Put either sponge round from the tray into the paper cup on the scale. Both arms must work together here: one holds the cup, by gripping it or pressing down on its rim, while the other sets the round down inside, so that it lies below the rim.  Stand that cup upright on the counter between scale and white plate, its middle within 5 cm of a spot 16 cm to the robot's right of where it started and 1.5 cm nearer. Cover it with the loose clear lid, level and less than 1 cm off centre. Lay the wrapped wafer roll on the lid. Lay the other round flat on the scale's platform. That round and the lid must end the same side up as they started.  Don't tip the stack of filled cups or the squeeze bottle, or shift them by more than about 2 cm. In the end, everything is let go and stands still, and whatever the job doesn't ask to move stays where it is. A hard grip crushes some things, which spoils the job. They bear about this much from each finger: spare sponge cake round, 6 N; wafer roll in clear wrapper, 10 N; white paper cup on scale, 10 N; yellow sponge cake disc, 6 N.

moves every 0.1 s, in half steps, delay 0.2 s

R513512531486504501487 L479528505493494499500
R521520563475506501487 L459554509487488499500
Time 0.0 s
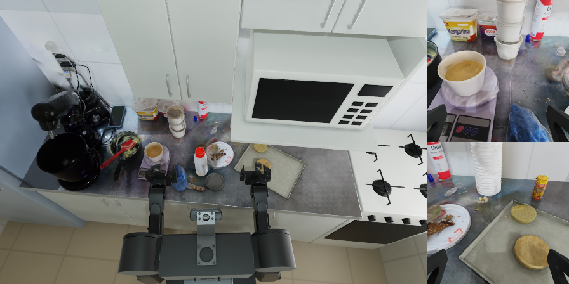C558 R553782396498534594600500502099e567795282 L439782395499534594600501501099e429796278

R536518603469508501493 L438584517480484498500
R546526613462510503500 L429594522477482498500
R553538617456512503500 L435578535482484499500
R555542615455512502500 L450556549489490500500
R550544614456510500500 L472530548496494499500
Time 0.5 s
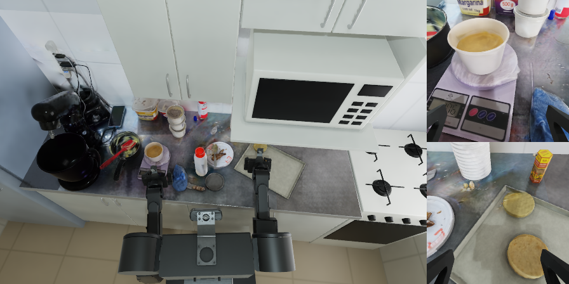C558 R559789413503559580600501496086e567792303 L429798397491546588599500510099e429796279

R551548610456512500500 L480520536
R542558587463508502500 L490508520
R531562569473506500500 L493502510
R522554539484502499500 L493496505
R511548518490500499500 L493494505
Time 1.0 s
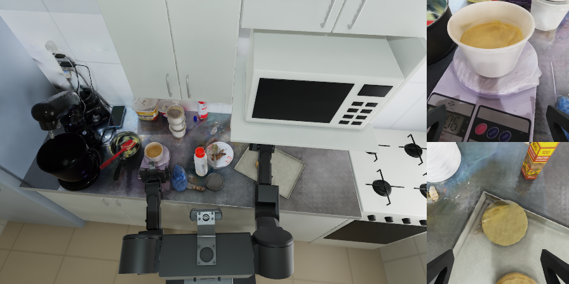C558 R569798438506581558599502486086e569779333 L425805404488550586599500513099e428795286

R507524507 L493494505
R504508504 L493494505
R503492506 L496496504
R502490507
R502490507
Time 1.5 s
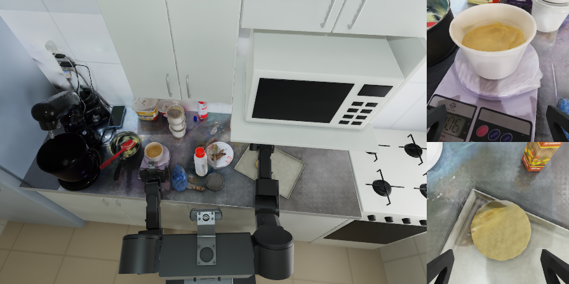C558 R570807441507585552599501485086e570775338 L424804405488549586599501514099e427795287

R502490507
R505490507
R504494504
hold
hold
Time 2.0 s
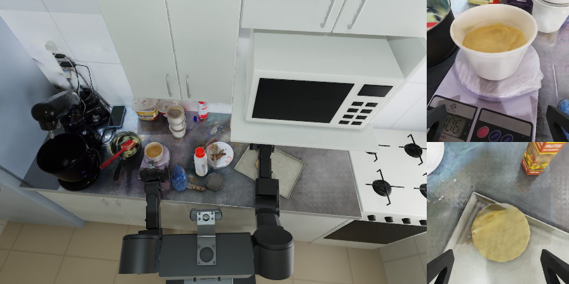C558 R570806442507585553599501485086e570775338 L424804405488549586599501514099e427795287

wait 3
R503514508 L495500526
R506528517 L491500549
R508540518 L487498570
R506546517 L490502573
R505542510 L494512563
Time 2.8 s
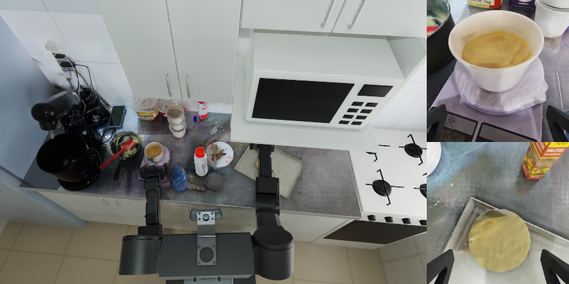C558 R571809444508584554599500486086e570773340 L422804411487549586599500515099e427794293

R502538504 L497514554
R501524501 L500514541
R500514500 L503510532
R499504501 L504508520
L505508513
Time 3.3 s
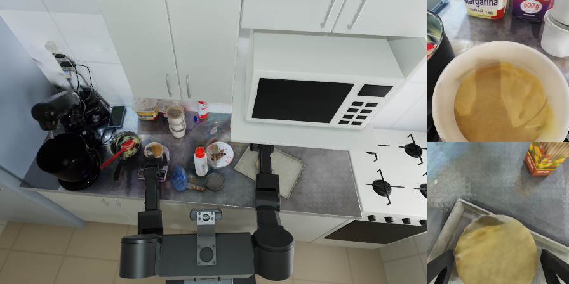C558 R572817446508585552599500485086e570771343 L419804425486549586599500516099e425791306

R497498503 L506506505
L507504501
L507502501
L507500501
L507500501
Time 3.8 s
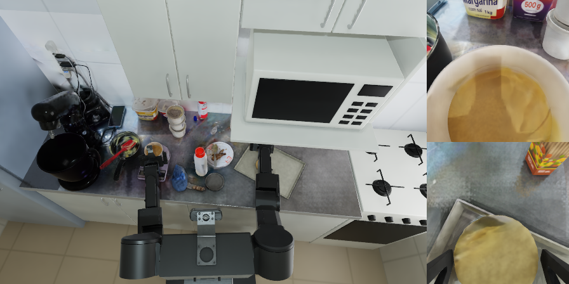C558 R572817447508585552599500485086e570770343 L419805427487549586599500515099e425790309

L507500501
L506500500
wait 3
R497500500500500500485 L501500499500500500492
R497500500500500500485 L500500500500500500492
R499500499500500500492
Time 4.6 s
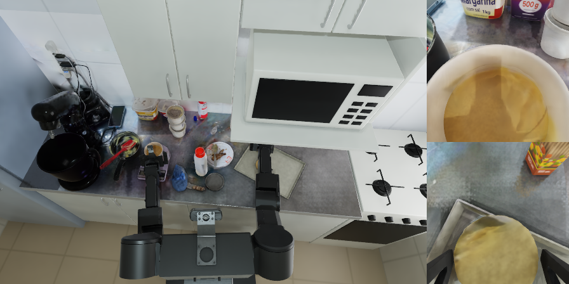C558 R572817447508585552599500485082e570770343 L419805428487549586599500515097e425790309

hold
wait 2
R497482497 L507488493500504500500
R497462494500498500500 L512476484500508500500
R477442481503484500500 L532474462503520500500
R460440461503474500500 L547474443504530501500
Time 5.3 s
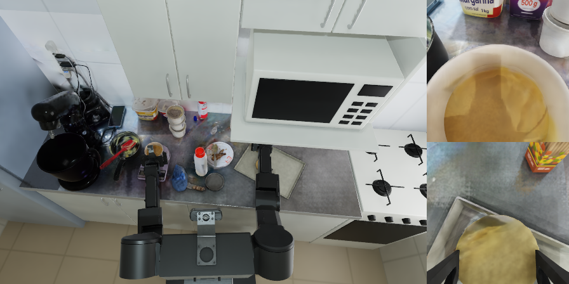C558 R572816446508586551599500485070e570771342 L420804427489550586599500513093e424790308

R446450429504462498500 L562498418501540501500
R437452412507454498500 L573504412501546501500
R431446407508450497500 L574500413503546503500
R427444406508448497500 L576496415503548500500
R424442408508448497500 L577498413503548500500
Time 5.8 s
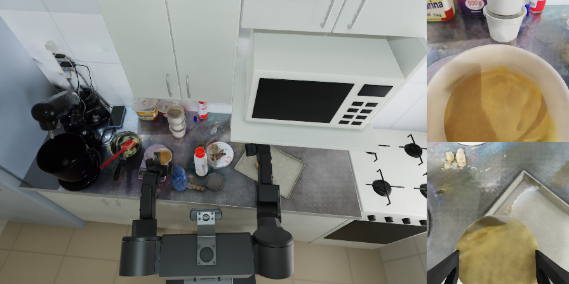C558 R557805431489586549598502518070e572779332 L436800413519549585598499479093e418791296

R425448404507450498500 L574500413503546503500
R424452403506448497500e541502467 L578502412501548501500
R425454401506448497500e553490478 L581502412501550499500
R431456401505448494500 L573502418500546500500
R422456399504446496500 L567504421500542500500
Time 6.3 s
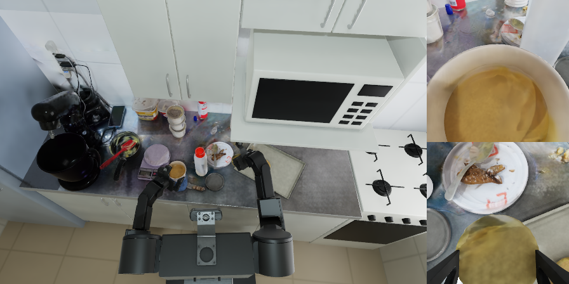C558 R534793408465585540579503561070e577783321 L457799393554546570579500439093e408789287

R412458398504446498500e563458520 L553502440500530500500
R428460401505446494500 L534504457500520500500
R427456414507448495500 L517502475499510499500
R412458422507452498500e510456558 L505502486
R413480447504466498500e488466557 L502500491
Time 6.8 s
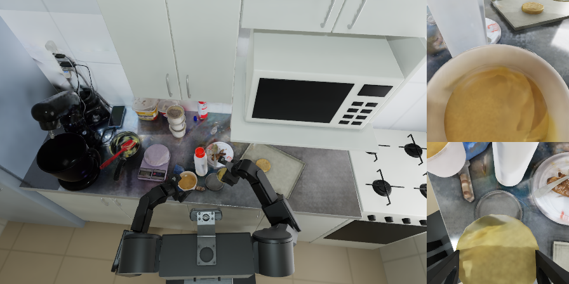C558 R514784383451585520542503591070e588777324 L470800379572546552558501419093e403786286

R425496475506480497500 L502500491
R440506491500490500500 L502500491
R446508497497494503500e480482536 L501502493
R476506508e503476527 L500502494
R505504510503500494500
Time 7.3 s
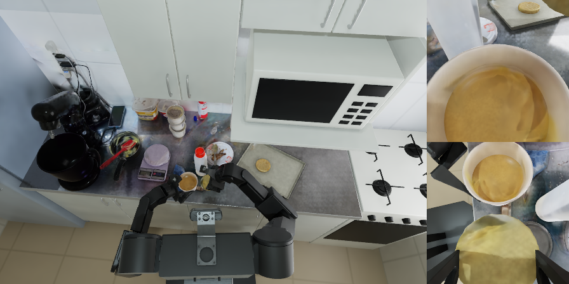C558 R494781372447584510521501598070e584772334 L470800378572547551558500418093e403786285

R510504507
R512504505
R512506505
R510506504
R507504504
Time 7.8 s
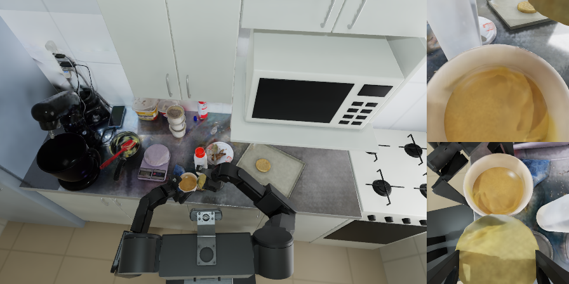C558 R492780373447584510520500598070e584769338 L470800378572547551558500418093e403786285

R504502501
hold
hold
hold
hold
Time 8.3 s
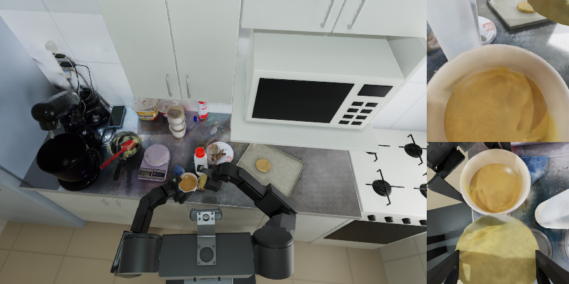C558 R493781374448585511520500598070e585769338 L470800378572547551558500418093e403786285

hold
R475504504
R451508509
R415510509e444484549
R394510506500494503500e433474561
R410508515504494498500
R416512512
R436522501e455482532
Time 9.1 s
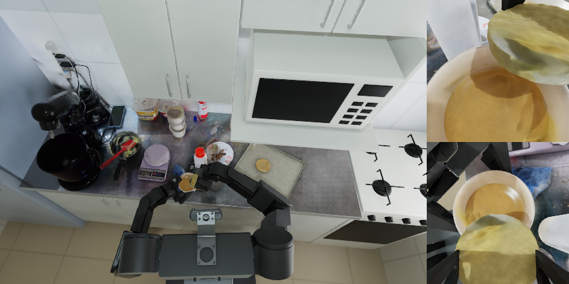C558 R480784377448585511522501597070e576767344 L470800378572547551558500418093e403786285

R455524499e474478528
R480520504503496497500
R487522502
R490518496
R493514496e498486511
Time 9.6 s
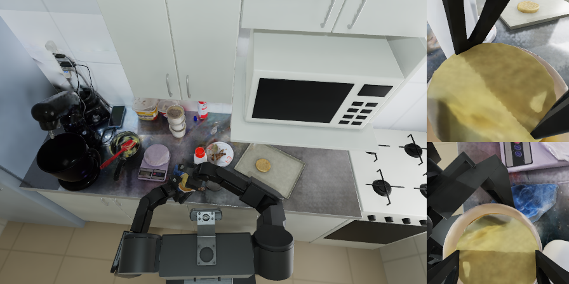C558 R470790379447584511522501597070e569765349 L470800378572547551558500418093e403786285

R493510496e499486513
R499504499
R500494506
R499496504
R500496503
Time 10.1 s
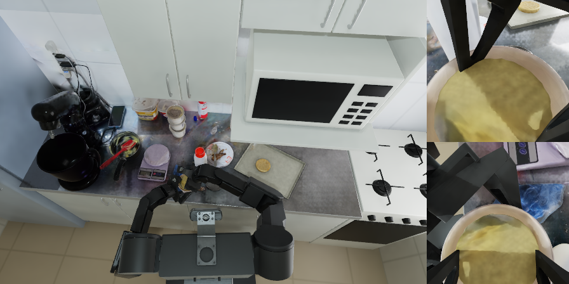C558 R469793378447584511522501598070e568765349 L470800378572547551558500419093e403786285

R500496503
R500496503
hold
hold
hold
hold
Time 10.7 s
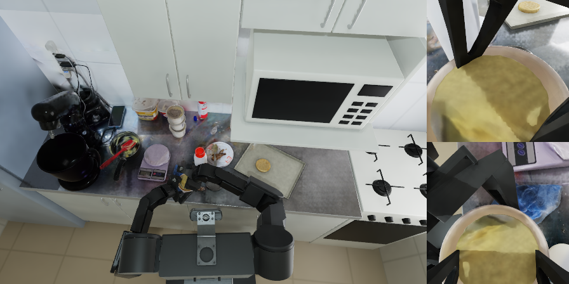C558 R469792378448584511521500598070e569764350 L470800378572547551558500419093e403786285

R499498499500500500508
R499496499500500500508
R499480501501500499505
R500464503
R510446501e516468521
R521434495e529462519
R562444489
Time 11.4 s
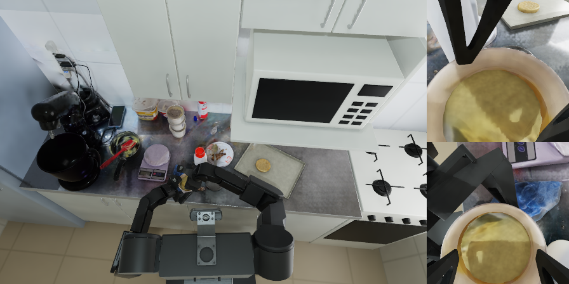C558 R470790378449585510522502597076e570762351 L470800378572547551558500418093e403786285

R587462479501500501500
R612482494501512501518 L483502530500488500500
R619498506502520504518e612480448 L466502558499476501500
R621516516502528504510e608480439 L450506587497464503500
R627524530503534500500 L447500608500458503500
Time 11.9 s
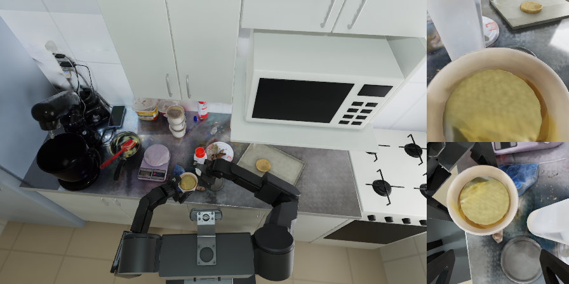C558 R489780379449585515528500596089e587755348 L468800379570547554561499421093e404787286

R619528530500536503500 L454494621501454501500
R617526532500536503500 L461496619499456501500
R621524537501536501500 L483498620496456499500
R623526540501538501500 L491498622496454502500
R626530543499540501500 L513506604496462499500
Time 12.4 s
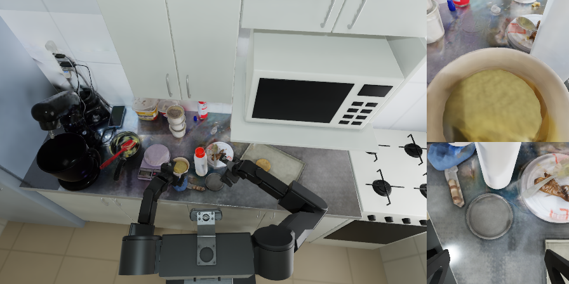C558 R520785388454583531555500583094e609750333 L456802405543551575586501450093e414790295

R629534542497540500500 L522516588496470499500
R629534542500540500500e530500446 L519538556494482500500
R628534541499540501500e523504451 L521550533493494499500
R626540540497540503500 L513550515493498502500
R629536545500538500500 L509538511
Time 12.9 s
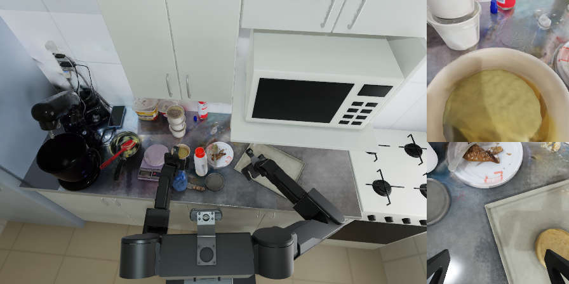C558 R550791399466582546579499561094e620746321 L457806425521553582597500475093e429791310

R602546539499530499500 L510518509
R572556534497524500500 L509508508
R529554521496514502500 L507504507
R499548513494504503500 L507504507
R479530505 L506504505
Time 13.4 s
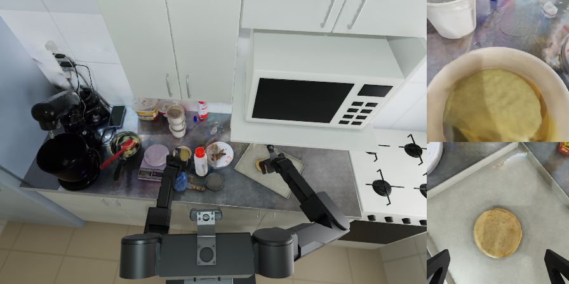C558 R576799410479581554593498538094e622746316 L458812425521554581597499476093e430791311

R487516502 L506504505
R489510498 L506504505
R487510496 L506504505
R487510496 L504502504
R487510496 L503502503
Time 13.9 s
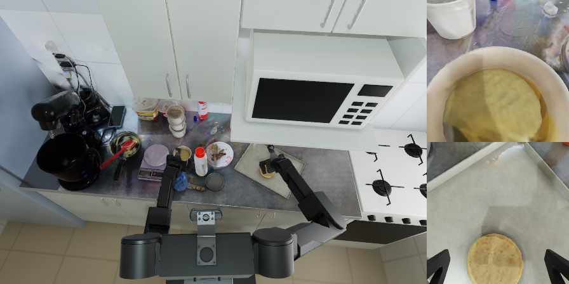C558 R576803411479582553593500537094e621748317 L458813426520554581597500476093e430791311

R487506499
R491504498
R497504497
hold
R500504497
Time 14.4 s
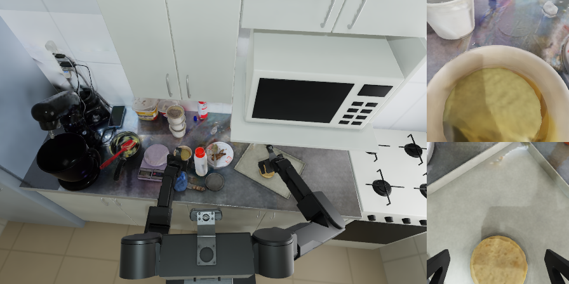C558 R574803411478582553593500537094e620748318 L459813426520555581597500476093e431791312

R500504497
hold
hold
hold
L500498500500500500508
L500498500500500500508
